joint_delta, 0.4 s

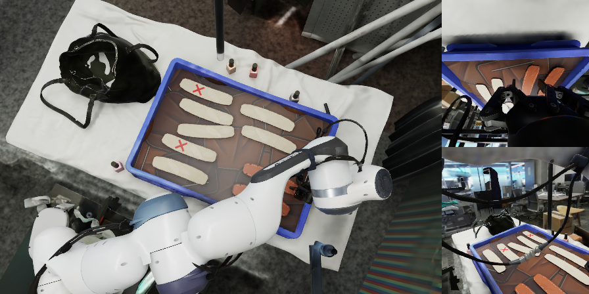R joints -56 49 4 -66 14 94 -143, 460 -494 113, 2 43 -90, -100 8 1, 63. Camera 229 -324 1272, 21 7 -97, 33 -95 0

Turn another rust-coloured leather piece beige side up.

R487465497430507538483499
